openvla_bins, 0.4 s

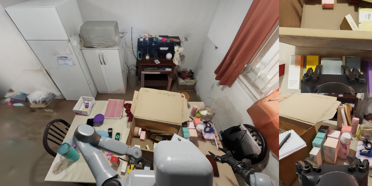R 559 427 920, -25 -12 96, 95 -23 22, 89. L -5 576 1044, 9 56 82, 98 8 -16, 47. Camera 1271, -2 -70 -72

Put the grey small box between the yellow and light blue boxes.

128 128 128 128 128 128 255 132 140 139 134 118 127 7
